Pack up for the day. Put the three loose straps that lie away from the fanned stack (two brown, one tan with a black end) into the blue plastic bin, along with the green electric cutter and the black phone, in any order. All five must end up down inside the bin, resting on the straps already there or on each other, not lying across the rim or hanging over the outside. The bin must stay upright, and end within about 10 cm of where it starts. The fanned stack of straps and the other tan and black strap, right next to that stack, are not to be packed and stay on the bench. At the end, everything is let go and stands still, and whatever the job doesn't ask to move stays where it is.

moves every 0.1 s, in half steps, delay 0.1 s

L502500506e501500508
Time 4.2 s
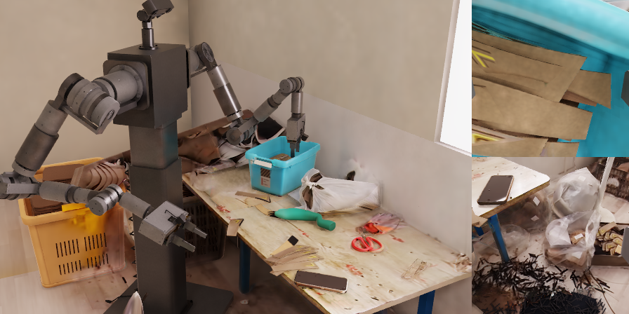C520 R473693592587537467465499406080e329666635 L563692782499600496466496406080e512669810

R503496497 L510502522499504498500e505498530
R503496497 L517504541499508496500e507496561
L522504560498510494500e508492593
L521500575500514494500e508484616
L516496586500516494500e506472634
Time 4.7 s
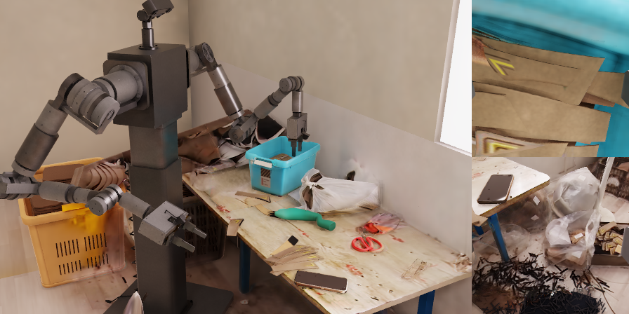C520 R473693592587537467466498406080e328666635 L566692788501600492460494409080e513667823

L511488590498518494500e502458646
L501482591499518496500e499444649
L489474587500518500500e496430646
L479470582501520502500e493418639
L472466574501518502500e488412626
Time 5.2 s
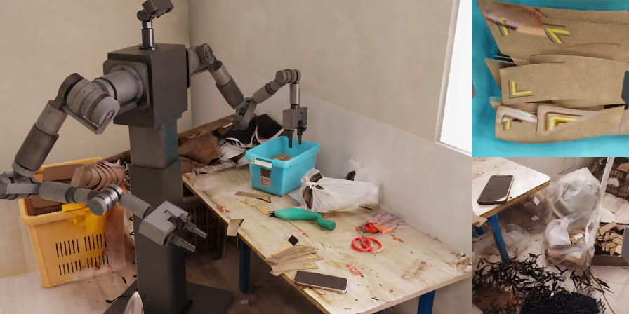C520 R473693591587537467466498406080e329666635 L565688805501599486443489418080e513655857

L464466564502514506500e486408609
L462468554502512506500e488412590
L468470546502510506500e487422571
L474476535504508505500e492438548
L489484523e495462527
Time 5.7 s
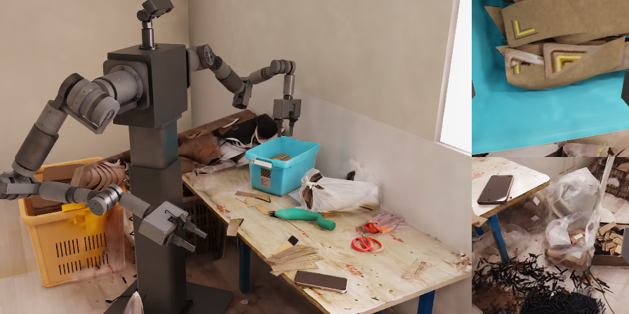C520 R473693591587537467466498406080e329666635 L554681815493599485434484426080e510636880

L500492513e496484512
L503498508
L504498505
L506498504
L506498506
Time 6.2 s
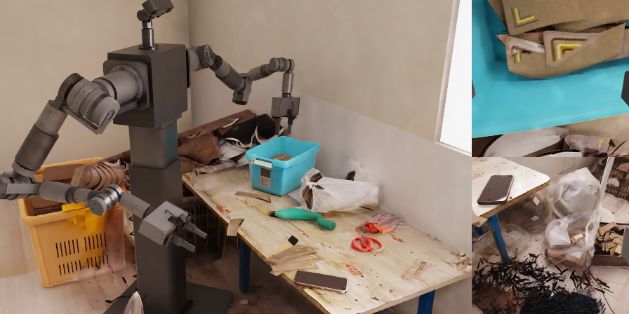C520 R473693591587537467466498406080e329666635 L553679817492599486433485427080e509631884

L504498505
L503500503
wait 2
L500498506e496496506
L501496521500496500500e489486517
L500494540502492499500e479470531
L500490559506488500500e471452543
L501482574508486499500e467430550
L506470581509486497500e464412553
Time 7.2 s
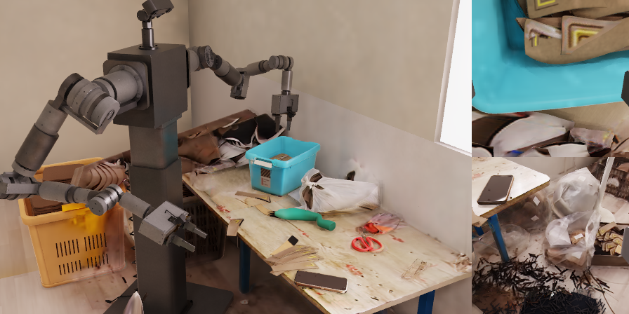C520 R473693591587537467466498406080e329666635 L553677826494599487437486423080e505623890

L510458581512486493500e468392548
L515446571514490491500e475374537
L521436552516496490500e488360519
L527432527516502490500e506352498
L531430493516508490500e521350475
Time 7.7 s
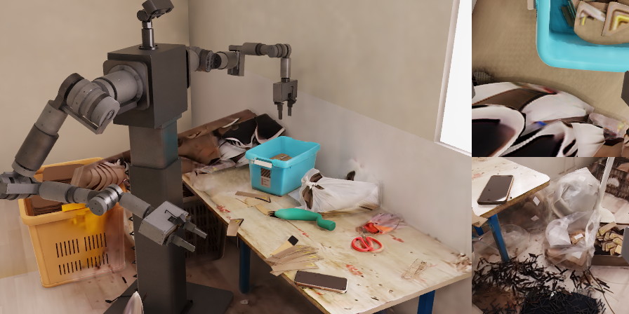C520 R473693591587537467466498406080e329666635 L557664840502600495444497417080e500594898

L530440455514516493500e542352451
L528448418512524493500e555364429
L517466381509530495500e568382407
L497490350504536501500e579404389
L473510331502538506500e583428376
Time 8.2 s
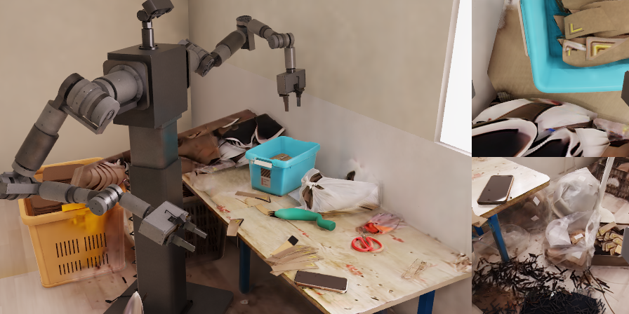C520 R473693591587537467466498406080e329666635 L563651819508600500430506429080e511562883

L450528320500540511500e584452368
L425542323497540514500e579474367
L405550332493538517500e571492372
L393550352494534519500e561508380
L393544375494528519500e551516394
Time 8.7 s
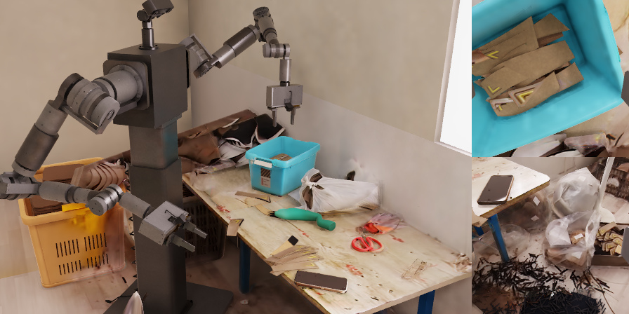C520 R473693591587537467466498406080e329666635 L547658775496600494411494456080e530552852

L402536399493524517500e537520414
L424526430495518515500e526518437
L452516460497510510500e516512462
L482508485e507506483
L497502497
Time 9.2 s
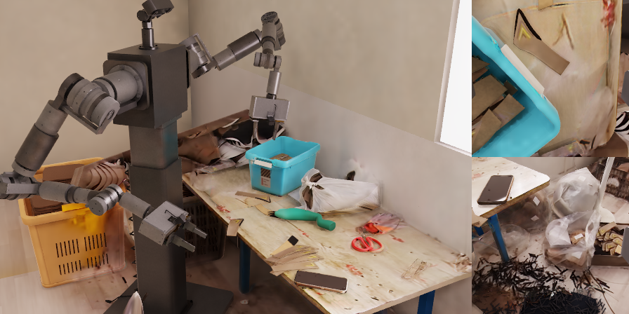C520 R473693591587537467466498406080e329666635 L528665756483598491406481470080e538556835

hold
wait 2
L506510494501502497500e505506485
L517536477507508495500e519522453
L523572453512518491500e532552407
L518608426515526488500e540584369
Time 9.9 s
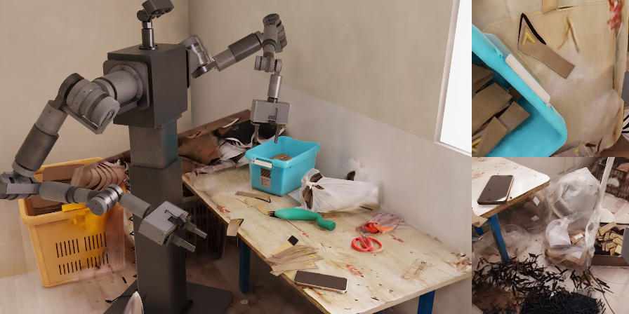C520 R473693591587537467466498406080e329666635 L531670752486599494405485474080e540561827

L497636399515534488500e531616340
L464652372512538491500e513646325
L425658353506540494500e487664324
L387650345501538496500e459670334
L361630350497534499500e435660356
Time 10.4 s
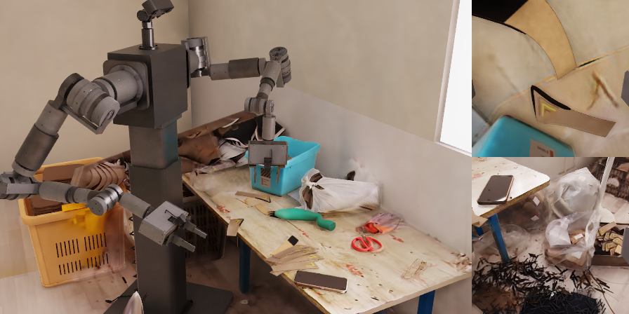C520 R473693591587537467466498406080e329666635 L527704722498600505400498503080e543591789

L354602368494528500500e423636381
L371572398492520503500e429602415
L412540440495512504500e453560451
L461514476e480524480
L490504495
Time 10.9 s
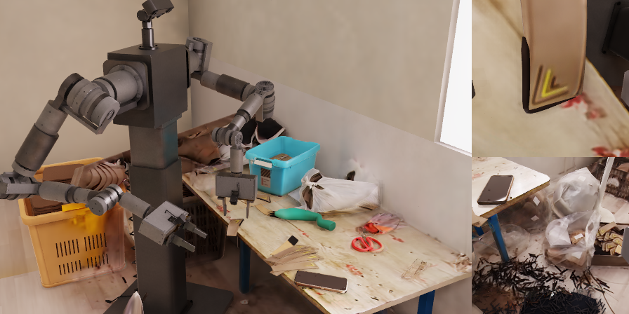C520 R473693591587537467466498406080e329666635 L499723697499600501402499522080e529618765

hold
hold
hold
L500506500500500500487
L500512500500500500487
L501514502500500500494
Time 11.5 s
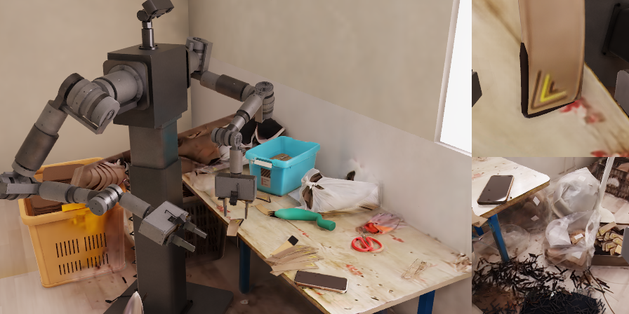C520 R473693591587537467466498406080e329666635 L499724696499600501402499522071e528618765

L501512502
L500512500
L500510500
L501510502e496522506
L500508500e496522508
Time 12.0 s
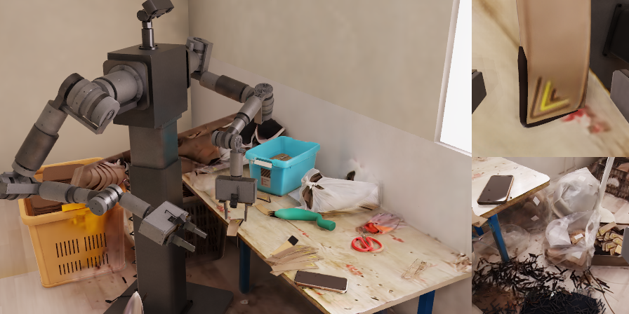C520 R473693591587537467466498406080e329666635 L500727696499600501402499522067e527620765

L496510499
L498508501
L500506500
L500506500
L500506500
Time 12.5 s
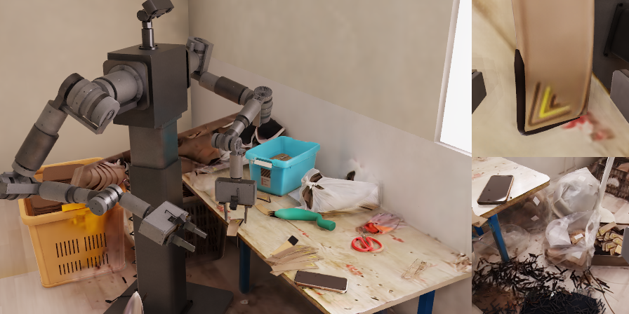C520 R473693591587537467466498406080e329666635 L499729696499600501402499522067e527624766

L501506502
L501504502e496516506
L500504500e496518506
L496506499
L498506501
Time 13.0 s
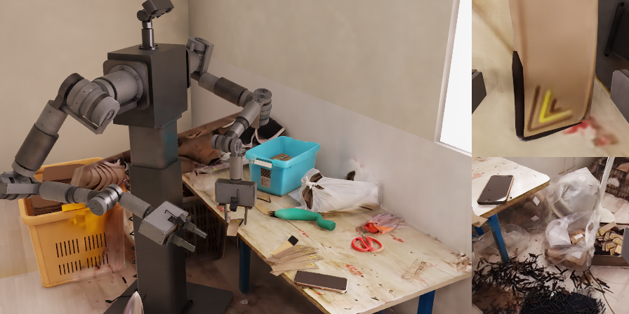C520 R473693591587537467466498406080e329666635 L499730696499600501403499522067e526626766

L500504500
L500504500
L500506500
L500506500
hold
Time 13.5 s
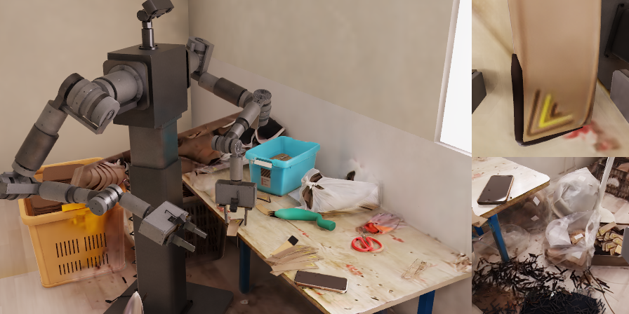C520 R473693591587537467466498406080e329666635 L500731696499600501402499522067e526627766

Le498510505
Le498510505
hold
hold
hold
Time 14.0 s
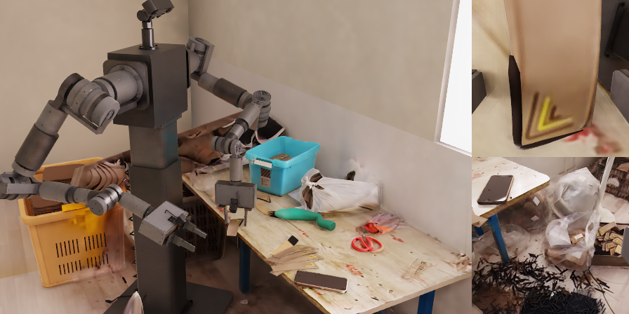C520 R473693591587537467466498406080e329666635 L499732696499600501403499522067e525628767

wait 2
L500500500500500500495
L500500500500500500495
L500500500500500500492
L501500502500500500492
L500500500500500500492
L500500500500500500495
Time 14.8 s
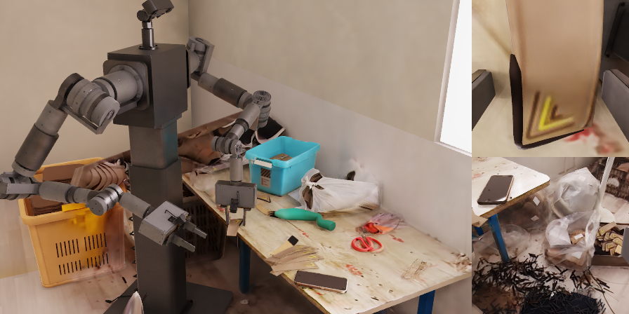C520 R473693591587537467466498406080e329666635 L500732696499600501402499522056e525628767

L500502500500500500494e496514506
L500500500500500500495e496514506
L496502501500500500493
L500502500500500500494
L502500499500500500492
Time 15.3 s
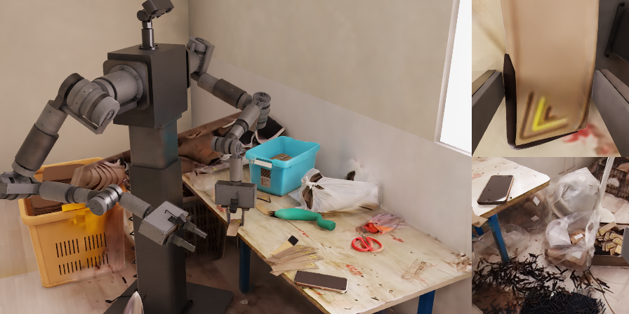C520 R473693591587537467466498406080e329666635 L499732696499600501403499522047e525630767

L500500500500500500492
L500500500500500500492
L500500500500500500495
L500500500500500500495
L500488500500500500506
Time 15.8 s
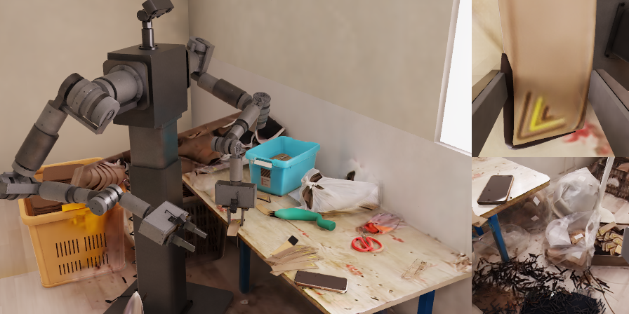C520 R473693591587537467466498406080e329666635 L499732696499600501403499522043e525630768

L500476500
L502470499
L502482499
L502494499
hold
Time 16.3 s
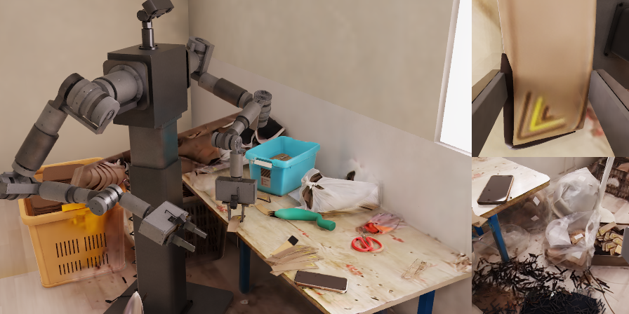C520 R473693591587537467466498406080e329666635 L500728696499600501403499523043e527628769

hold
L512494509e506496506
L546476532504504501500e526484531
L591446563506506500500e551468564
L628416590504506501500e569450603
L648386615503508503500e576434634
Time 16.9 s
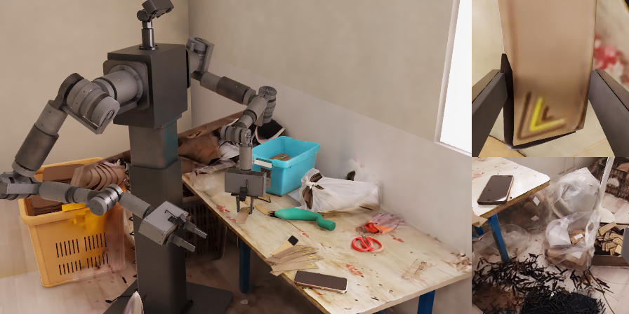C520 R473693591587537467466498406080e329666635 L511720706499600504404498527043e533623778

L653360634501510502500e569420656
L644340646497512499500e554412672
L625330652495514498500e532412678
L601330651492516496500e510420675
L576346640491516493500e493430662
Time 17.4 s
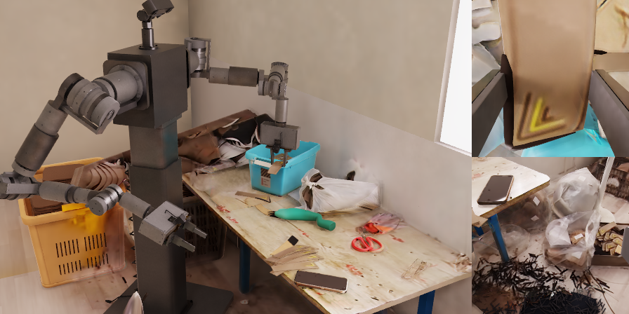C520 R473693591587537467466498406080e329666635 L544682741498600504409496541043e546604816

L553370623491516493500e480444639
L533402597494512494500e477462606
L517440560496506495500e483478564
L506476523e492492526
L502494506
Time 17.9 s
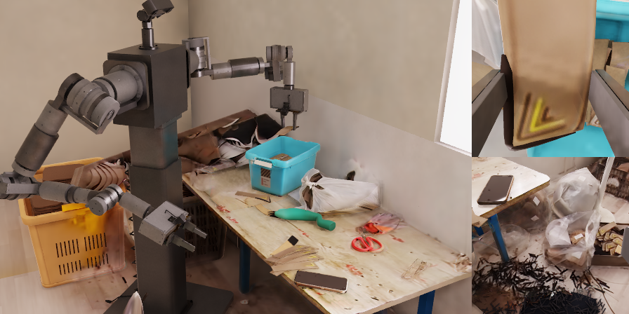C520 R473693591587537467466498406080e329666635 L554657765502600499414503551043e543593844

hold
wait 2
L510530516498500501500e492514520
L531602561497500503500e474546565
L539682626e447574613
L519722680506502506500e422580637
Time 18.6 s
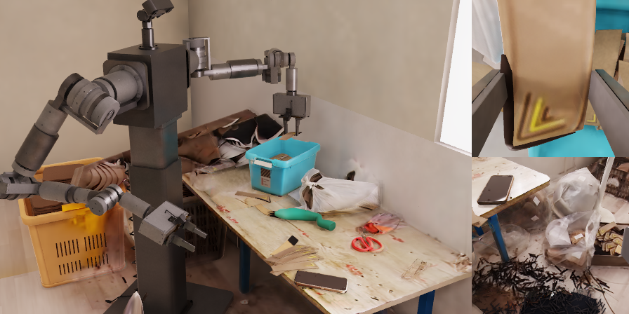C520 R473693591587537467466498406080e329666635 L559670772503600496415505553043e540598851

L487706694509506507500e413562625
L472640646508504505500e434536588
L479560571506500504500e467514539
L493514517
hold
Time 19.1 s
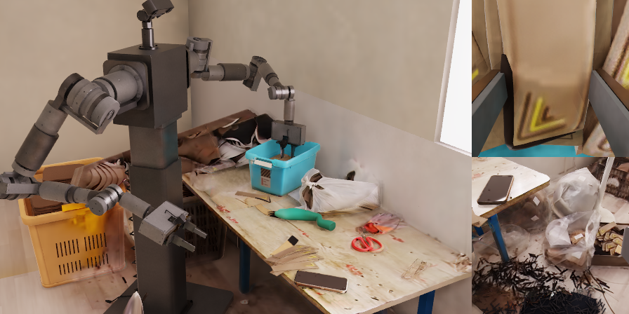C520 R473693591587537467466498406080e329666635 L557705804499600501418499557043e525609873

hold
hold
L500500500500500500520
L500500500500500500520
L500500500500500500507
hold
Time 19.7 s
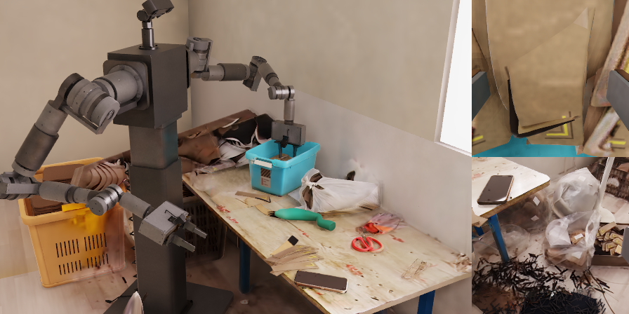C520 R473693591587537467466498406080e329666635 L557705804499600501418499557063e526609873

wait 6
L496492484e505502492
L486472443e524504468
L472448393e546506432
L457426358e559508404
L443412348e562508384
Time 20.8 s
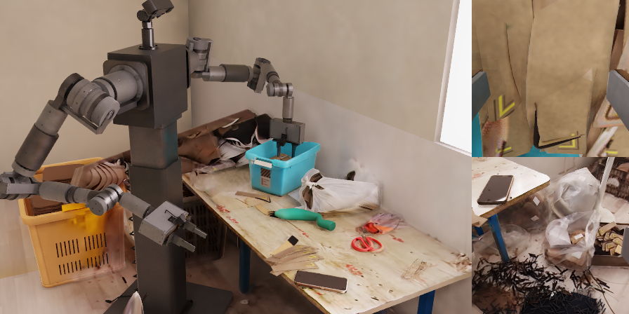C520 R473693591587537467466498406080e329666635 L553698790499600502417498555063e531610864

L433410356501506496500e557506375
L432416378502506493500e547502377
L441430407501506496500e532500399
L462456442499506496500e517500434
L484482474e507500472
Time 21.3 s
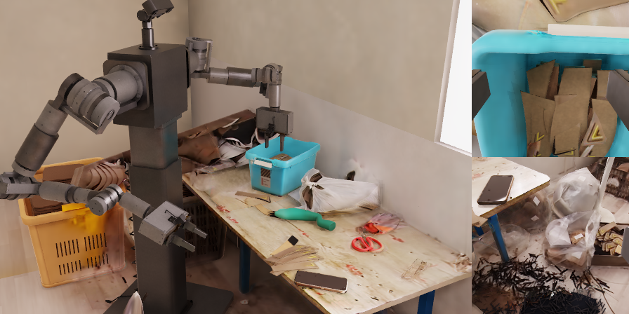C520 R473693591587537467466498406080e329666635 L538678762502600503418500557063e543611838

L494496494
L500500500
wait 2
L499502498501498502500e501500496
L497510491501492502500e501500491
L496518482499484503500e503502484
L494528472499478503500e504504477
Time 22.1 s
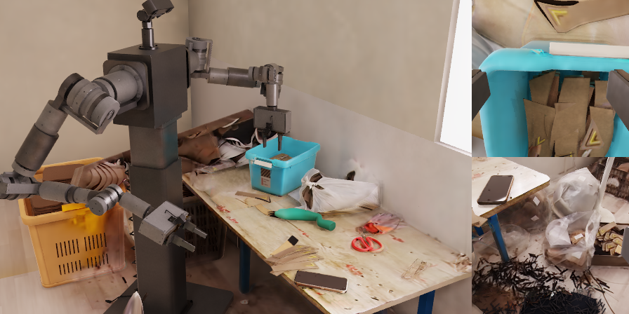C520 R473693591587537467466498406080e329666635 L537677759502600503416500554063e544612834

L494538466499470504500e504506469
L489546459501466504500e505506462
L488552455501462504500e503508456
L489558453501458504500e503510454
L489564453501456504500e502510453
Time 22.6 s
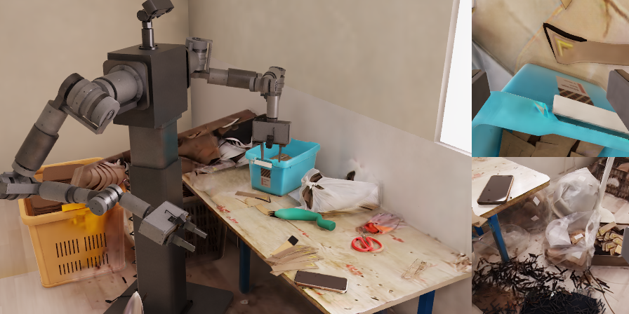C520 R473693591587537467466498406080e329666635 L535688748498600502403498524063e545613826

L487566452501454504500e501510449
L489568453503452503500e500510447
L490570455503452501500e497512446
L491572457502452499500e495512446
L492570460502454499500e494512447
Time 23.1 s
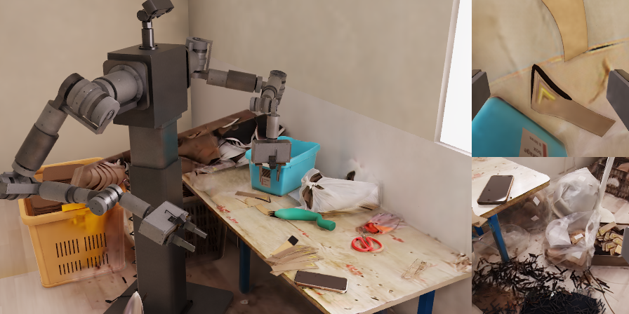C520 R473693591587537467466498406080e329666635 L533705736495600501402496479063e544615813

L493566462501456497500e494510449
L494560466501460497500e493510451
L496556472501464497500e492510454
L499550475501466497500e491508458
L501542478501472497500e492508465
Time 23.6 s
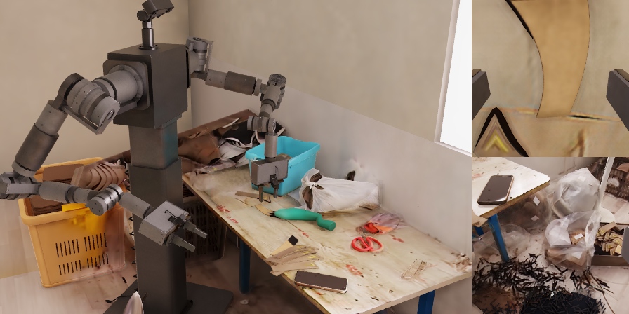C520 R473693591587537467466498406080e329666635 L532721726497600500418497442063e543618802

L500532481501478496500e492506471
L500524487501484497500e494504479
L500514494500492500500e496502489
L501506497e499502496
hold
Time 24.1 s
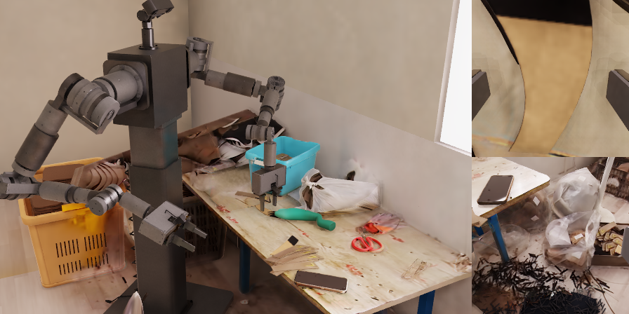C520 R473693591587537467466498406080e329666635 L532727723499600500428499431063e542619796

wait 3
L498504501
L498506501
L498508501
L498508501
L496506501
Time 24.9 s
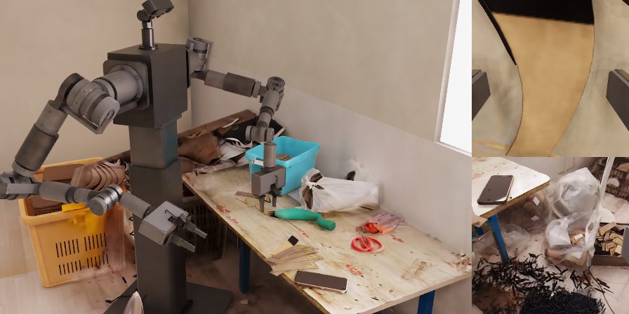C520 R473693591587537467466498406080e329666635 L532729723499600500428499430063e541620796

L498506501
L498506501500498500500
L499506503
L498504501
L500504500
